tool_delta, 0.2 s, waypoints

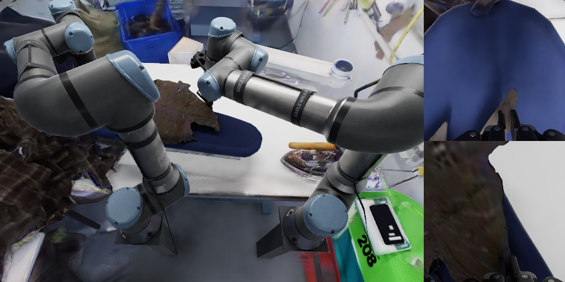R -1 728 606, -12 99 -8, 77 14 62, 9. L -460 734 689, -1 99 -14, 3 14 99, 10. Camera 953, 1 86 51, 100 -1 0

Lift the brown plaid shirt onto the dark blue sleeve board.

R503516527500500500491 L501515523500500500490
